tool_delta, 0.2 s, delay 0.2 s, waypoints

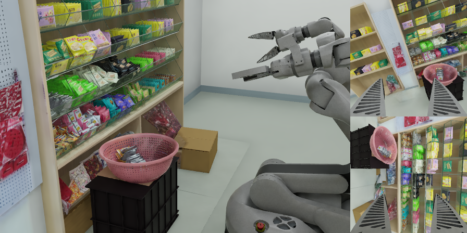R 391 371 1982, -86 39 32, -36 -92 14, 119. L 226 348 1349, -88 33 34, 44 29 85, 119. Base. Camera 858, 0 34 94, 100 0 0

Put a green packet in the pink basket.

R500500500500500500499 L500500500 B520499500
